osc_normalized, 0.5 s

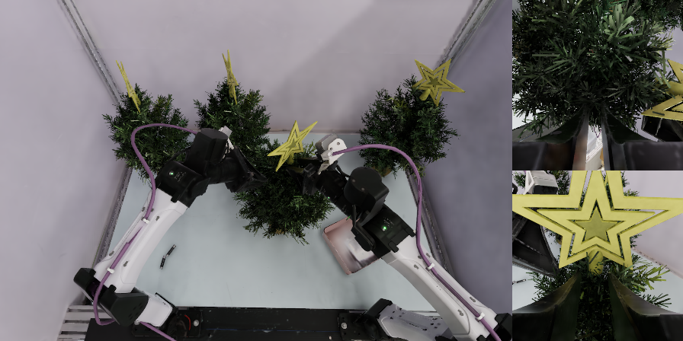R 315 -53 400, 75 66 -3, 66 -75 2, 34. L 303 34 350, 49 -64 -59, 13 -62 78, 13. Camera -82 33 980, 55 2 -84, 2 -100 -1

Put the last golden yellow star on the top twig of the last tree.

[-0.262, -0.231, 0.052, 0.150, 0.221, -0.082, 0.20, -0.021, 0.032, 0.026, 0.002, 0.014, -0.004, 0.16]
